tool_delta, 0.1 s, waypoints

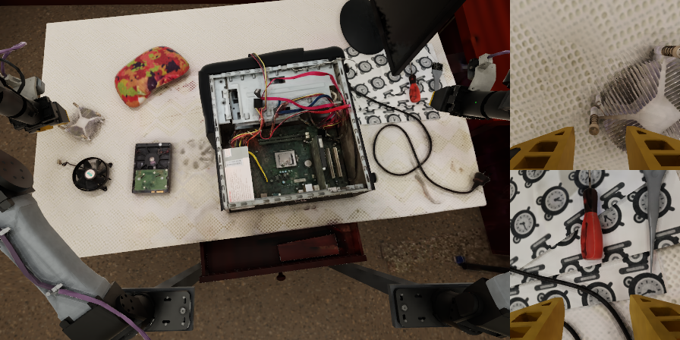R 499 609 340, -13 83 54, 98 20 -8, 39. L -543 649 294, -5 99 14, 93 0 37, 30. Camera 706, 0 97 24, 100 0 0

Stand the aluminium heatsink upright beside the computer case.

R500500500500501500501 L496497518500500500499
